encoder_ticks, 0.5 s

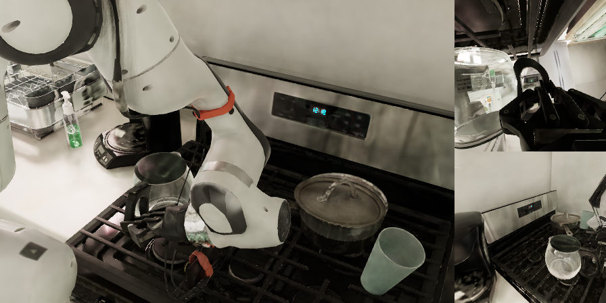R joints 10 9 -42 -149 52 92 -155, 299 33 140, -8 92 -37, -99 -2 16, 15. Camera -208 -478 778, 72 41 -55, 49 -87 0
2158,2155,1570,350,2637,3098,280,15

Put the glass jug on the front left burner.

2090,2194,1592,383,2598,3053,256,0
